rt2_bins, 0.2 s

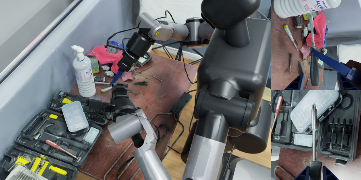R 436 52 206, 37 58 -72, 17 -81 -57, 16. L 390 137 264, 59 -69 -43, 13 -45 89, 42. Camera 22 746 1131, 26 -58 -77, -91 -41 0

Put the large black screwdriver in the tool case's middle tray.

0 135 158 148 144 129 135 255 128 128 128 128 128 128 150
